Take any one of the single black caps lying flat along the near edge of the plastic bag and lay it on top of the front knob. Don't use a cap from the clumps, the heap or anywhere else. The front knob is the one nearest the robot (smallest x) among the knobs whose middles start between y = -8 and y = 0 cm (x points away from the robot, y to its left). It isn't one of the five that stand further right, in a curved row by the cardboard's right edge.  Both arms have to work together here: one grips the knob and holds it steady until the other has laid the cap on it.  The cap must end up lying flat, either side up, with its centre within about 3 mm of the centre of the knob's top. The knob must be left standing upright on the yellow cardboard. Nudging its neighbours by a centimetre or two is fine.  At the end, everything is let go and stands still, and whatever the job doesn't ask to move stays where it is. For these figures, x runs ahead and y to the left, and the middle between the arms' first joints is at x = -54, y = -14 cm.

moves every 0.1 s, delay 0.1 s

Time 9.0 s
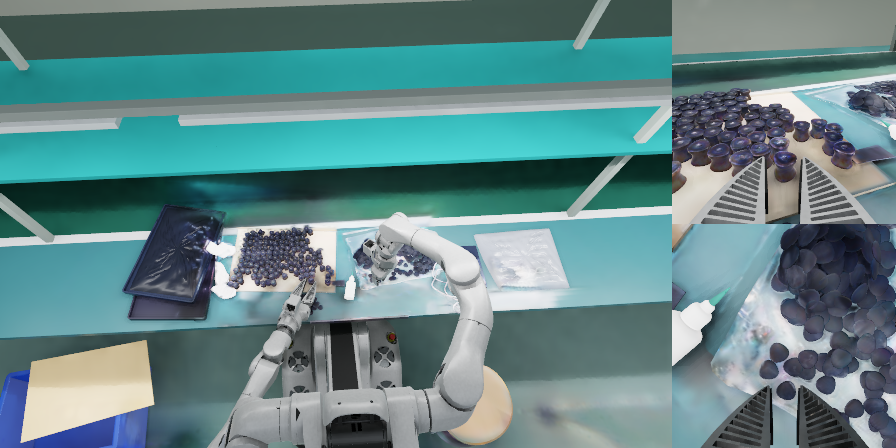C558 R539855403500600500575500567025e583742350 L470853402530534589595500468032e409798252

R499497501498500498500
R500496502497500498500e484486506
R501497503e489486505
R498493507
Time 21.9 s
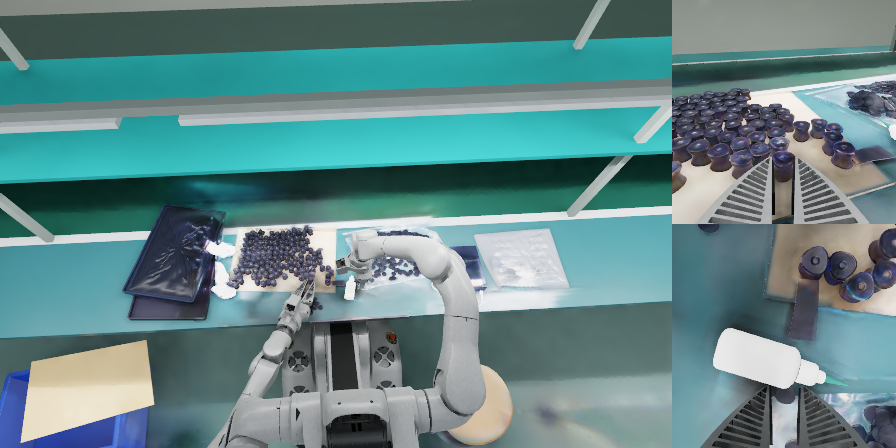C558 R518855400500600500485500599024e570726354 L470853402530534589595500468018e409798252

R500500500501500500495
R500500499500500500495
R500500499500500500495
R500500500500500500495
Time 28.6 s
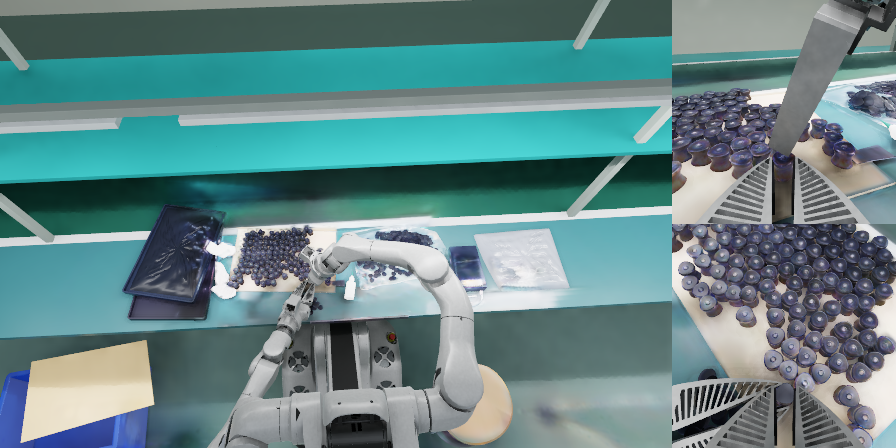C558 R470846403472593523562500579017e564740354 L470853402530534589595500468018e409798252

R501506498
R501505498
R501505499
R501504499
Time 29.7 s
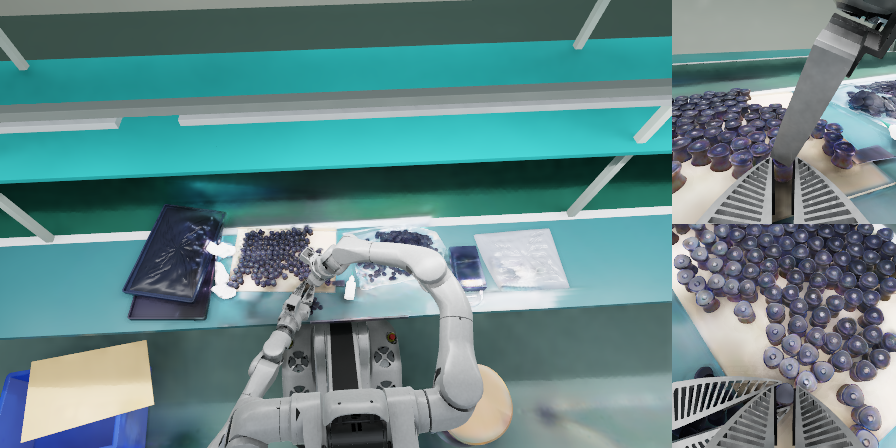C558 R470849403472593522561500579017e563741354 L470853402530534589595500468018e409798252

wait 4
R500500500500501500514
R499500500500501500507
hold
hold
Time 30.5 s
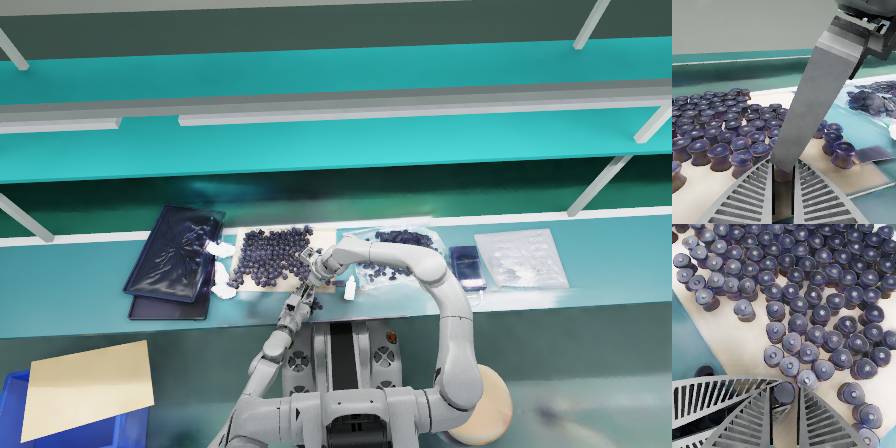C558 R471849403472593522562500579025e564742354 L470853402530534589595500468018e409798252

hold
hold
hold
R500498501
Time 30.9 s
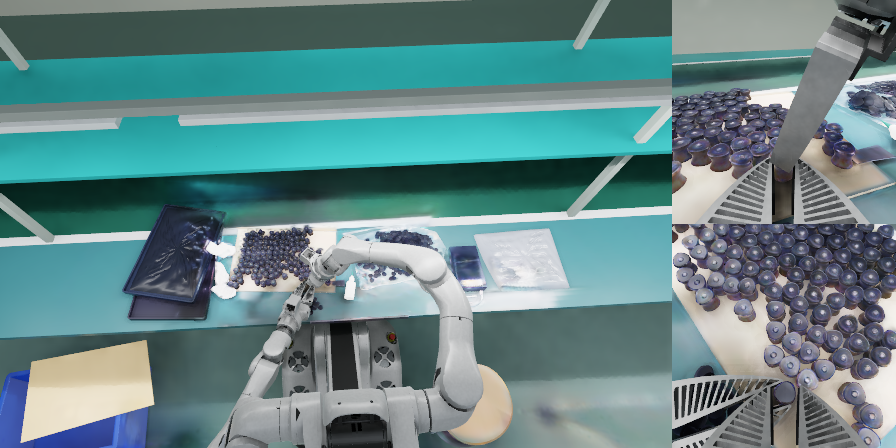C558 R471849402472593522562500579024e564741354 L470853402530534589595500468018e409798252

R500497501
R500492500
R501489500
R503485500 L500500500500500500515
R505482499 L500500500500500500515
R506482498 L500500500500500500509
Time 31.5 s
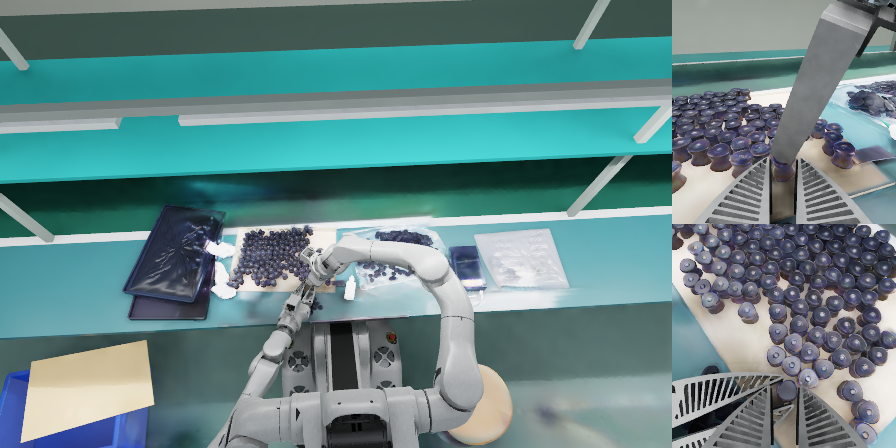C558 R471845402472593522562500578024e565740354 L470853402530534589595500468027e409798252

R508483497
R509484496
R510485495
R510487495 L499500498
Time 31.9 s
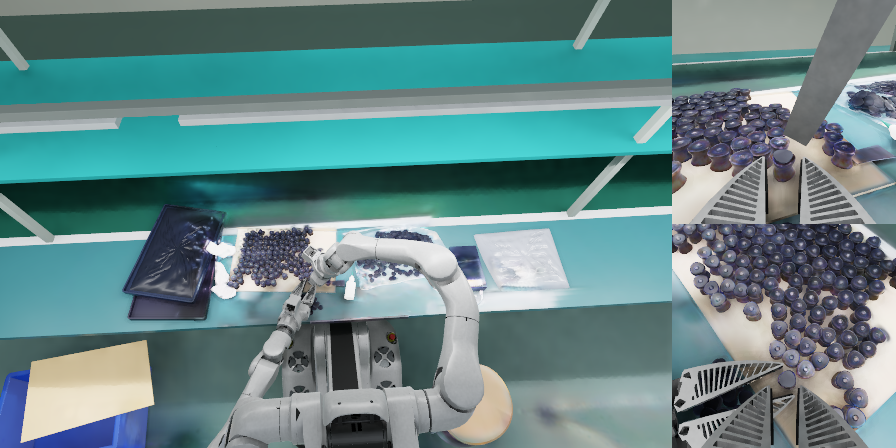C558 R473840399472593522562500578024e569736354 L470853402530534589595500468031e409797251

R510489496 L498499495
R509491497 L496496489
R507492497 L495494484
R505493497 L494491479
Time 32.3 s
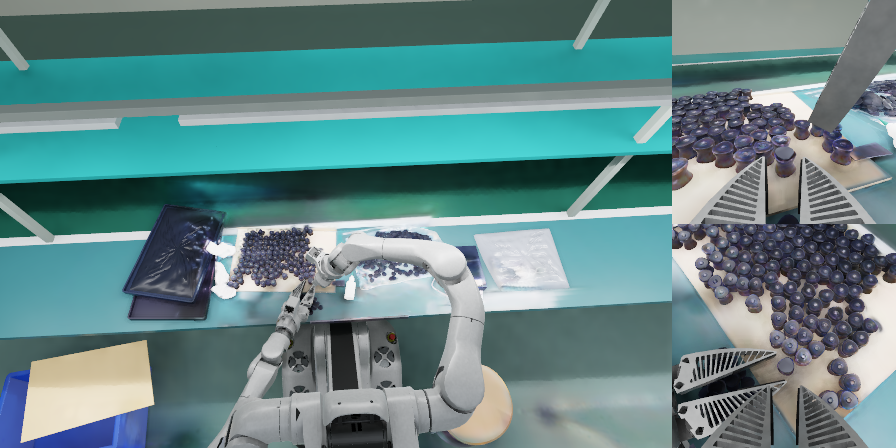C558 R477837397472594522562500578024e573734354 L469852400530534589595500468031e408796249

R504493499e507501499 L493488477
R503494500e505502499 L495487479
R505500498 L496487482
R503501498 L498490487
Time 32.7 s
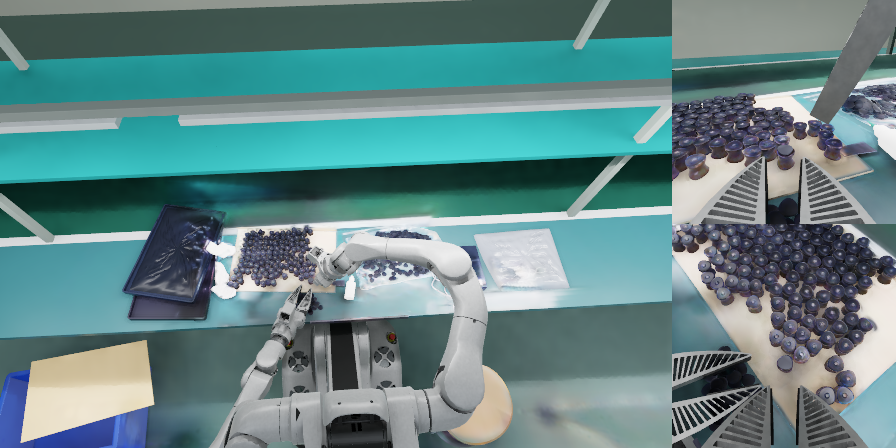C558 R478835396472593522562500578024e575734353 L466846392530534589595500468031e405792242

L499495491
L499499496
L499501498
hold
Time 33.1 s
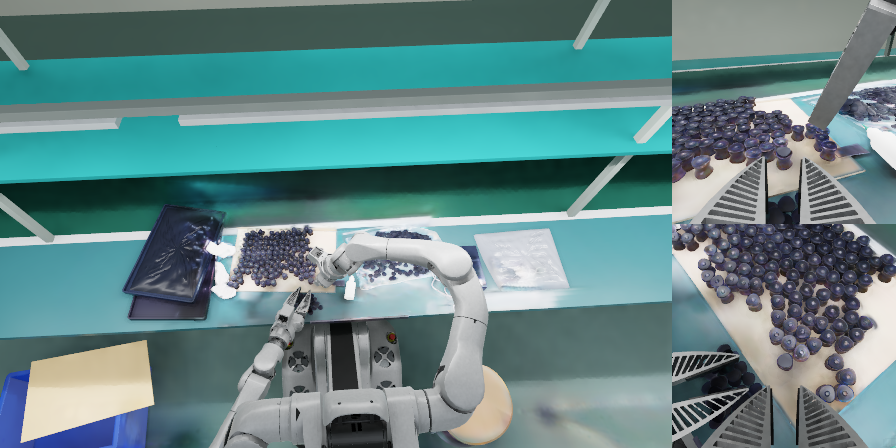C558 R479835396472593522562500578024e576734353 L466844390530534589595500468031e404789239

hold
hold
hold
hold
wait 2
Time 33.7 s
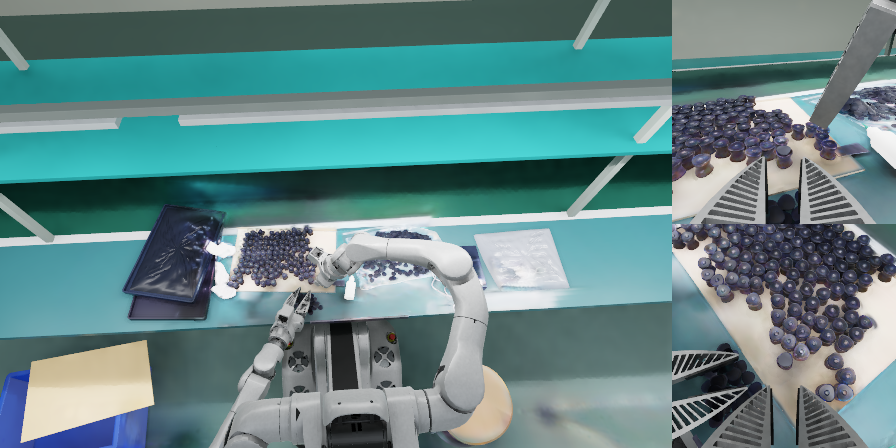C558 R479835396472593522562500578024e576734353 L466844389530534589595500468031e404789239

hold
hold
hold
hold
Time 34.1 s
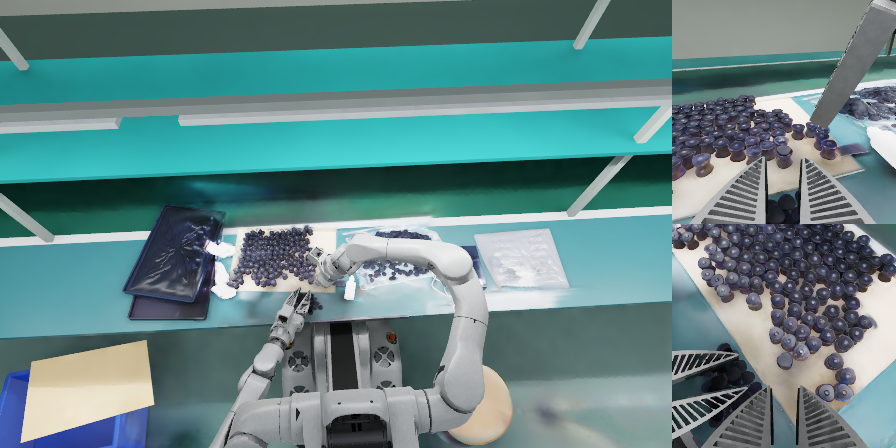C558 R479835396472593522562500578024e576734353 L465844389530534589595500468031e404789239

hold
hold
hold
hold
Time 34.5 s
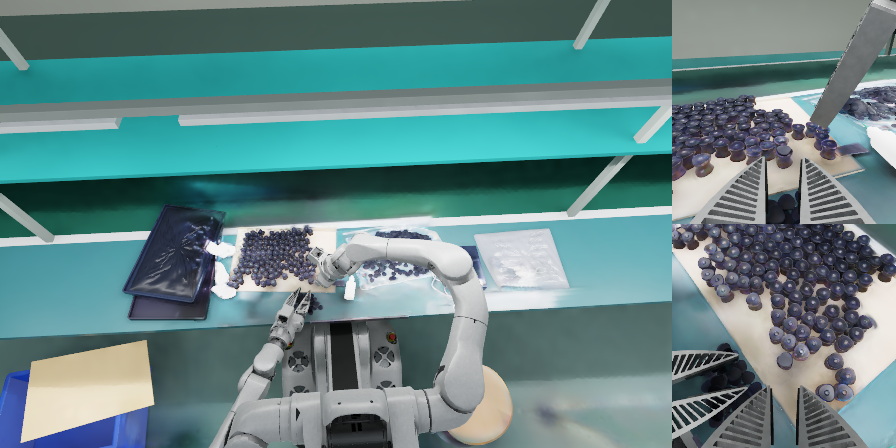C558 R479835396472593522562500578024e576734353 L465844389530534589595500468031e404789239

done
